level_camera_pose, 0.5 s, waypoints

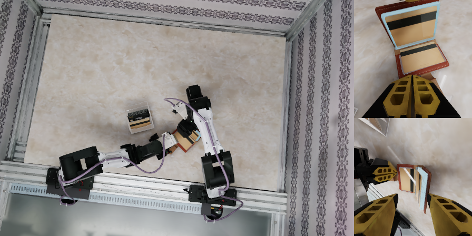R 47 1362 205, -19 97 -18, 68 26 68, 54. L -29 1439 158, 67 65 37, 48 1 -88, 0. Camera 1451, 0 98 18, 100 0 0
R512841301481597482568526568054 L493860290567565537548501412000

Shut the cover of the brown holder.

R512841301482597481569526568044 L492859289566565536548501412000
